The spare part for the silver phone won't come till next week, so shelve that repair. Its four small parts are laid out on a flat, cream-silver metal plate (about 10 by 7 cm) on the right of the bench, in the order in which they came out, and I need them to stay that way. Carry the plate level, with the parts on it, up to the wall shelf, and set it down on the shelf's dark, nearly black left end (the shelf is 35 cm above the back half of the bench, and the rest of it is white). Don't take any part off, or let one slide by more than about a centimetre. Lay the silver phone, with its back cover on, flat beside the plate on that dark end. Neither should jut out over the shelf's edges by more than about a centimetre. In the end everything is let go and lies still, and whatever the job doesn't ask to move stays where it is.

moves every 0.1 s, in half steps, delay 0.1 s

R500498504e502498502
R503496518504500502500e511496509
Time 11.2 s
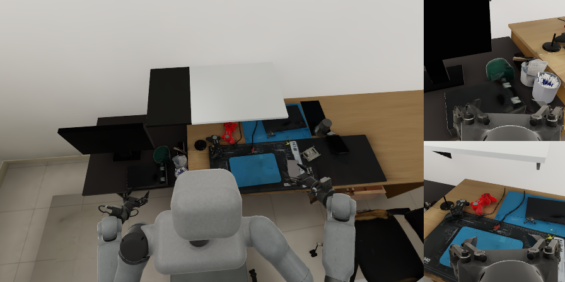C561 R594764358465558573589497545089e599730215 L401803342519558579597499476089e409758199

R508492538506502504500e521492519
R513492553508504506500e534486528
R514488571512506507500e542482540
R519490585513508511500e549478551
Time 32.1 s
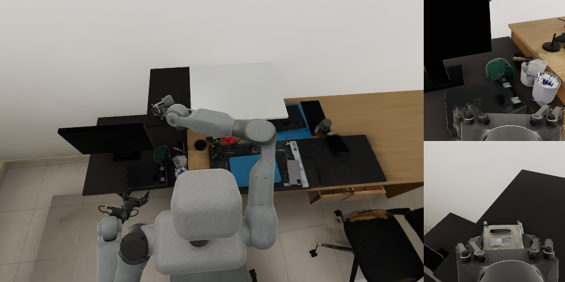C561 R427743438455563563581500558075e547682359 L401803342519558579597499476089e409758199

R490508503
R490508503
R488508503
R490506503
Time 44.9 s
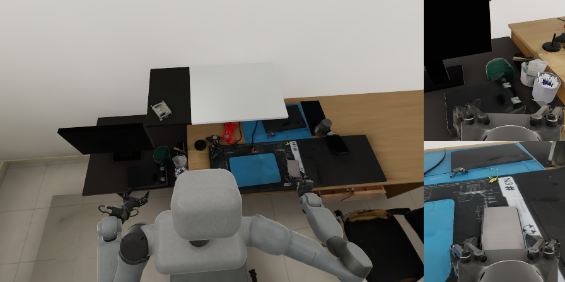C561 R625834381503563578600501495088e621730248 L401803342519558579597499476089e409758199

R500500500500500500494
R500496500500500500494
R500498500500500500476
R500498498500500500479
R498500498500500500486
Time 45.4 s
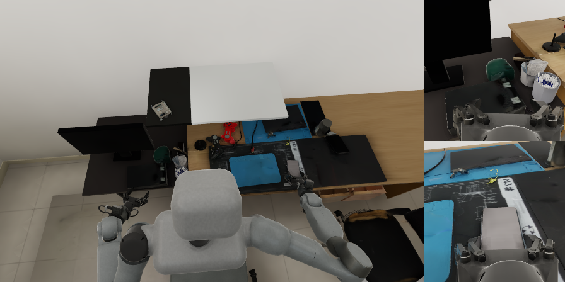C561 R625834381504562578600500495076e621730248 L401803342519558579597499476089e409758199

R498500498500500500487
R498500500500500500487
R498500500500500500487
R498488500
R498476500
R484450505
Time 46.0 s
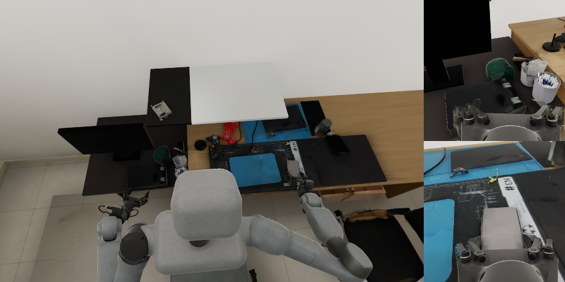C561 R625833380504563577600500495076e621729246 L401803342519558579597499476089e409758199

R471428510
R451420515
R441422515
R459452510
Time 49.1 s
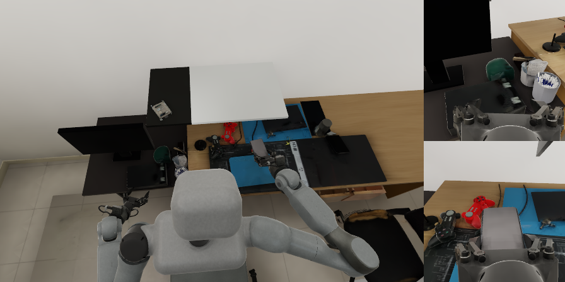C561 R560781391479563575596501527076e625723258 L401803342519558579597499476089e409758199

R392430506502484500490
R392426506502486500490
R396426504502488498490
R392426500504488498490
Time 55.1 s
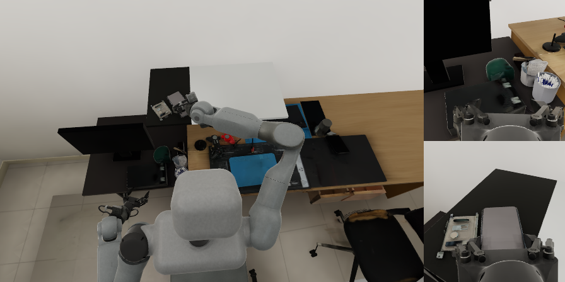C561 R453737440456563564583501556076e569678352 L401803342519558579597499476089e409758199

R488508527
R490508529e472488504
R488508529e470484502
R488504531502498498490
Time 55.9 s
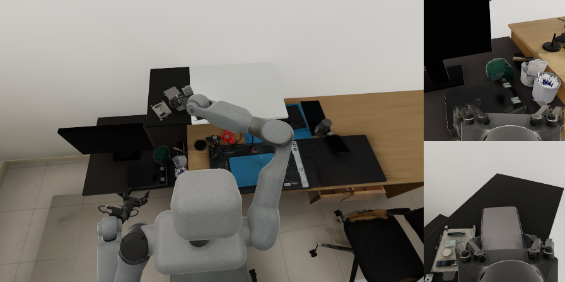C561 R447739450454563563581501558076e560677354 L401803342519558579597499476089e409758199

R495508516e482488499
R497506516
R495506516
R495508516
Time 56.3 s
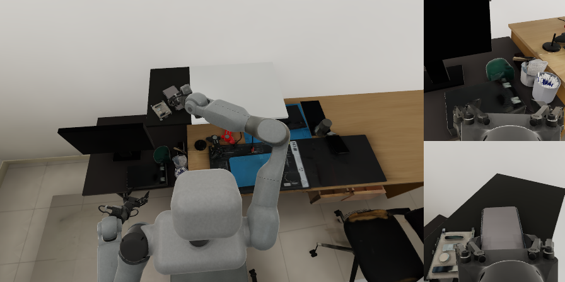C561 R446740452454563563581501558076e557677355 L401803342519558579597499476089e409758199

R497510514500498500490
R499508512
R501508514
R499508512
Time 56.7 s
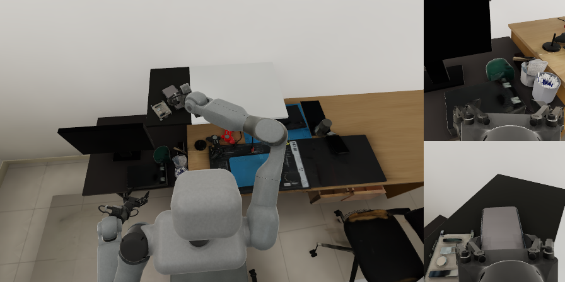C561 R445741454453562563581501559076e555677356 L401803342519558579597499476089e409758199

R499508510e486494501
R499508510e486494499
R499504512
R497502512
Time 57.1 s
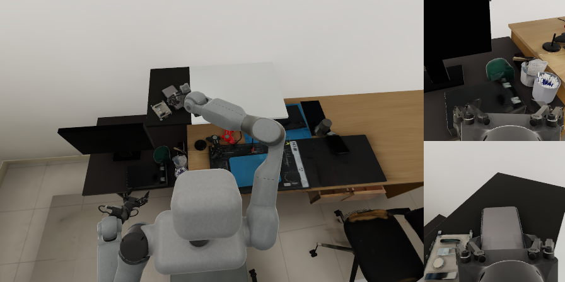C561 R444743456454563563581501559076e553677356 L401803342519558579597499476089e409758199

R499506512
R499508512
R499508512
R499506510
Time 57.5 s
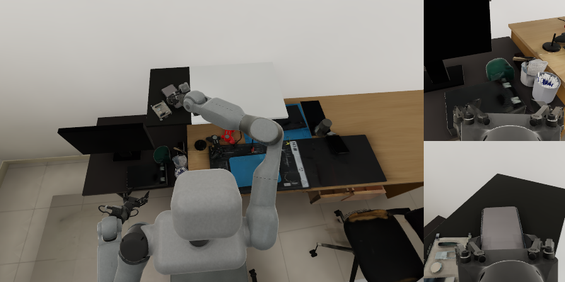C561 R443744457453562563581501559076e552678356 L401803342519558579597499476089e409758199

R500506508
R502504506
R502504504
R502502504
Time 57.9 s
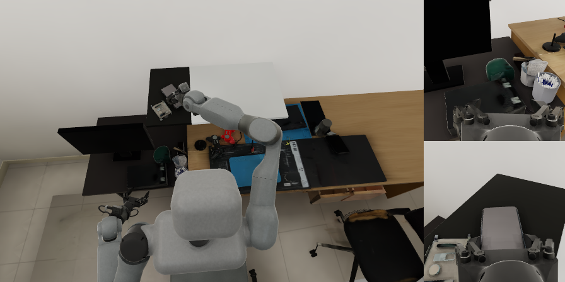C561 R443744458453562563581501559076e551678357 L401803342519558579597499476089e409758199

R502502504
R502502502
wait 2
R500504500
R500508500
R500510500
R500510500
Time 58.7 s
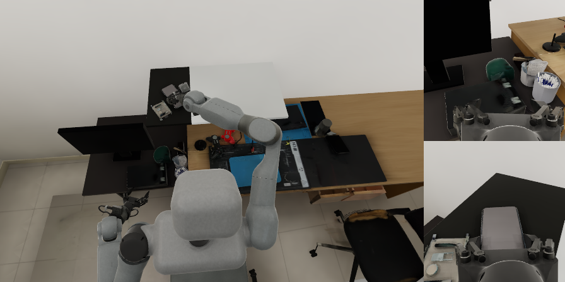C561 R443745459454563563581501559076e551679357 L401803342519558579597499476089e409758199

R500510500
R498512498
R498512498
R498512498
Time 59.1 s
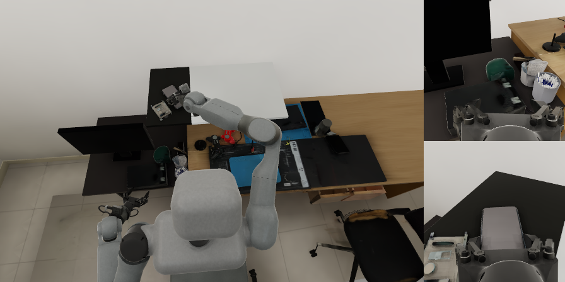C561 R443747459454563563581501559076e551680357 L401803342519558579597499476089e409758199

R500510498
R500510498
R500512496
R500516496
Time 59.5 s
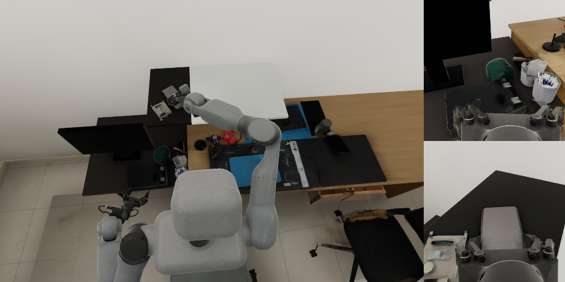C561 R443748459454562563581501559076e551680358 L401803342519558579597499476089e409758199

R500500500
R500500500500500500490
hold
hold
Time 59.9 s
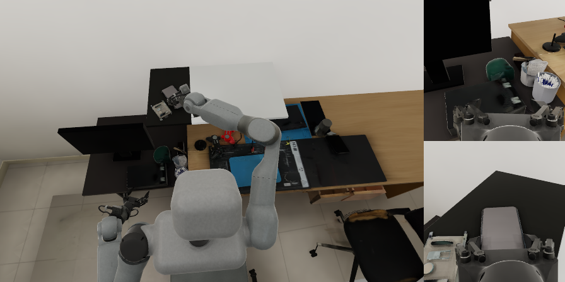C561 R443748459453562563581501559076e551680358 L401803342519558579597499476089e409758199

hold
hold
R502502500500500500514
R502502500500500500511
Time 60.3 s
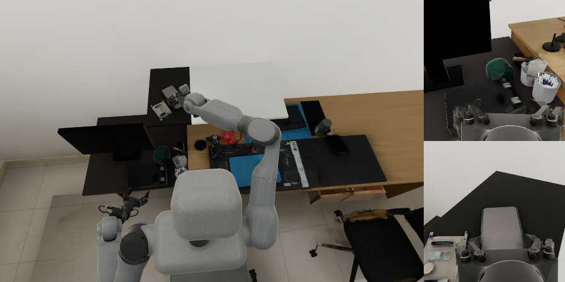C561 R443748459453562563581501559077e551680358 L401803342519558579597499476089e409758199

R500502500500500500509
hold
hold
hold
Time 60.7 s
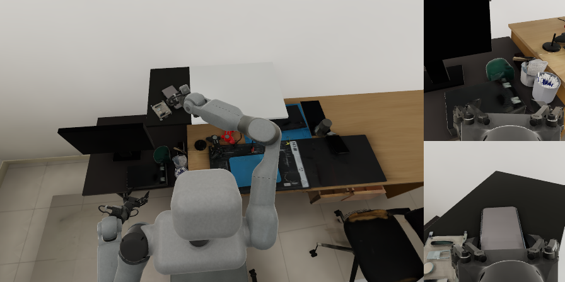C561 R443748459453562563581501559086e551680357 L401803342519558579597499476089e409758199

hold
R502488496
R506476492
R515452479
R524434469
R535426454
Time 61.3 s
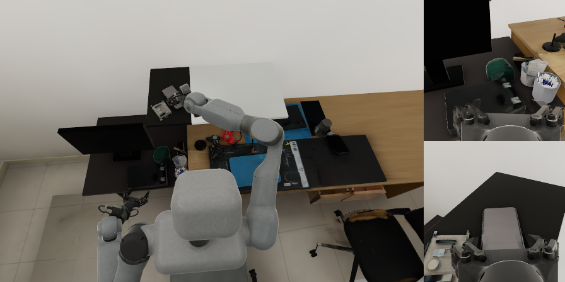C561 R445742455454562563581501559086e556676355 L401803342519558579597499476089e409758199

R545428441
R550430433
R552428433
R532452460
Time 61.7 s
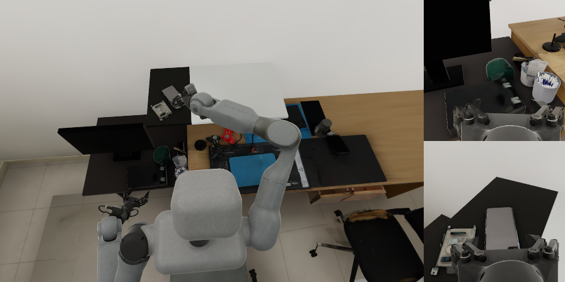C561 R454730442454562563581501559086e565669348 L401803342519558579597499476089e409758199

R511476487e511480481
R502496498e498486492
hold
hold
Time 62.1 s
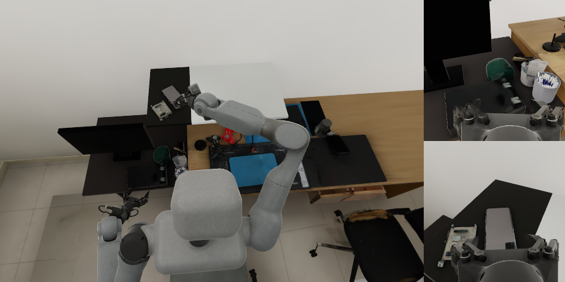C561 R456727441454562564581501559086e569666345 L401803342519558579597499476089e409758199

hold
hold
hold
hold
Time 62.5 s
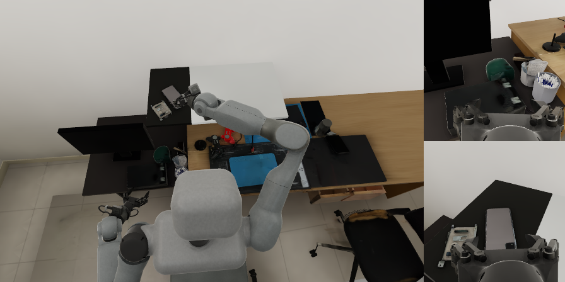C561 R456727441453562564581501559086e569666345 L401803342519558579597499476089e409758199

hold
hold
hold
hold
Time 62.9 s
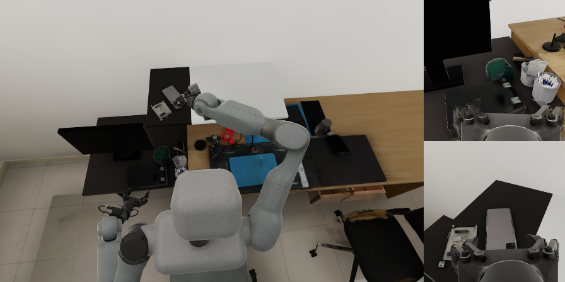C561 R456727441453562564581501559086e569666345 L401803342519558579597499476089e409758199

hold
hold
hold
hold
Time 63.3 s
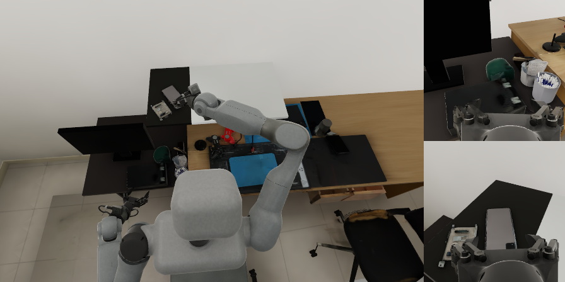C561 R456727441453562564581501559086e569666345 L401803342519558579597499476089e409758199

done
